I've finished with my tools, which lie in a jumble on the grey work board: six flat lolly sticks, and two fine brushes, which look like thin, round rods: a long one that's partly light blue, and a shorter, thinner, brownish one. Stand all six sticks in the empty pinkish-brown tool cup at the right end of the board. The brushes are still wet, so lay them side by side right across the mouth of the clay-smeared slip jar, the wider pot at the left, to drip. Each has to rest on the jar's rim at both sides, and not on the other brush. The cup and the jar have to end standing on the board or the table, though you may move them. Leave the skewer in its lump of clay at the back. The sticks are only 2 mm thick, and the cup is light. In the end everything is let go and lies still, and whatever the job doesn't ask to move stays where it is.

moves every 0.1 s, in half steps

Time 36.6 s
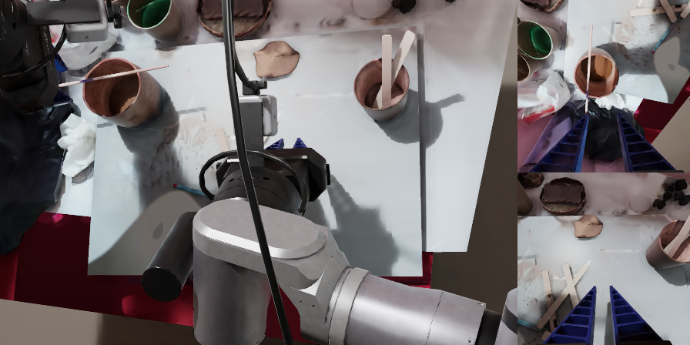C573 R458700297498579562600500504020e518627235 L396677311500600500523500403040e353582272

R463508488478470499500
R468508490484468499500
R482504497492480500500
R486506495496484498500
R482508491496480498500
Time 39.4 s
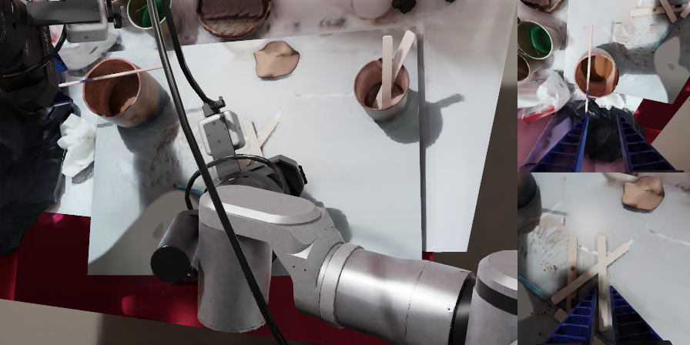C573 R448713291484585549595500532020e515625240 L396677311500600500523500403040e353582272

R502510498
R500506500
R500504498
R502504498
R504504498e502496508
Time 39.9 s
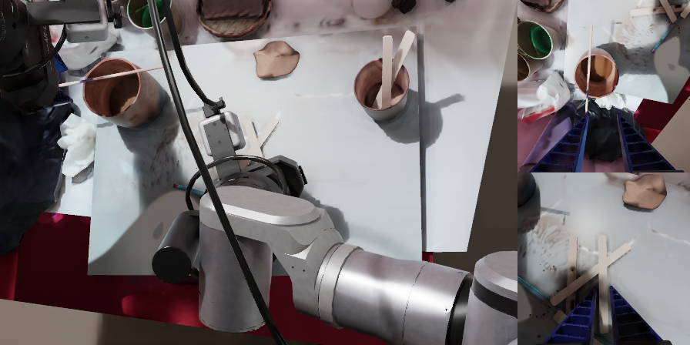C573 R447713291483585550595500532020e515626240 L396677311500600500523500403040e353582272

R504504498e502496508
R504504498
R504504498
R504504498
R504504498
R504504498
R504504498
R504504498
R504504498
R504504498
R504504498
R504504498
R504504498
R504504498
R504504498
R504504498
R504504498
R504504498
R504504498
R504504498
R504504498
R504504498
R504504498
R504504498
R504504498
R502504498498500500480
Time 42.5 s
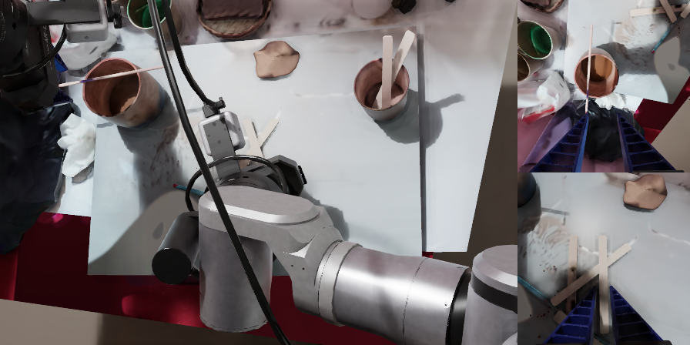C573 R447713291483585550595500532014e515625241 L396677311500600500523500403040e353582272

R502502498498500500480
R504502498498500498491
R504500498500500498493
R504490498500500500493
R502478498500500500493
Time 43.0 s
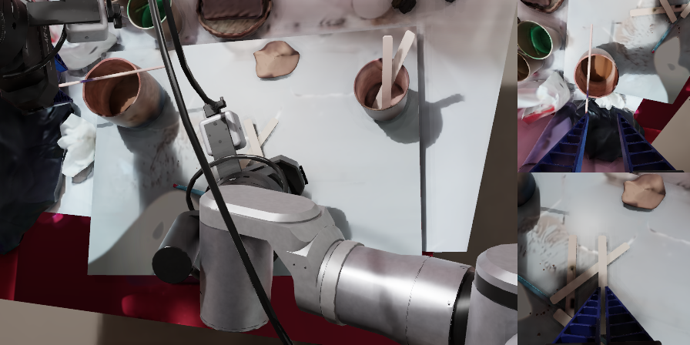C573 R448712291484586549595500532007e516624242 L396677311500600500523500403040e353582272

R500478500492486498493
R500482504486472495493
R511474517486468493493
R513466517486466491493
R521464521488466491493
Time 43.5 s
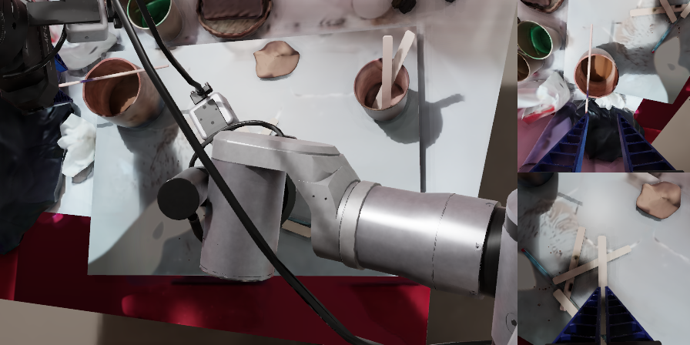C573 R450707291478592531583500556007e521618252 L396677311500600500523500403040e353582272

R525464521489468489493
R531466526489468487493
R531468526489466489493
R539472528491466487493
R539472528491466485493
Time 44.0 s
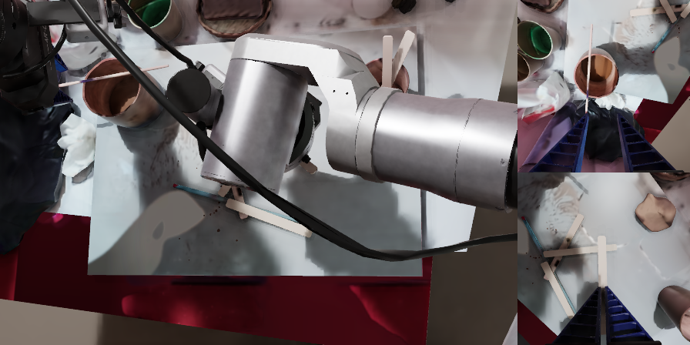C573 R458700295481597514561501579007e524607264 L396677311500600500523500403040e353582272

R537472526491466483493
R539474524491468481493
R539474524493466482493
R537474524495466482493
R537474522495466482493
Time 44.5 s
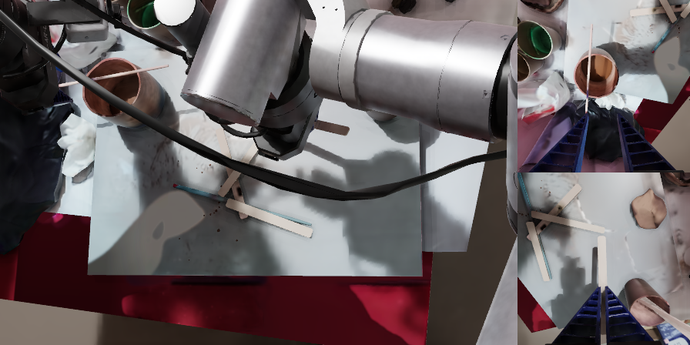C573 R468693301495600502534500594007e521598272 L396677311500600500523500403040e353582272

R537474520495466482493
R537474522497466482493
R535474522497466482493
R533474520499466480493
R533474520499466480493
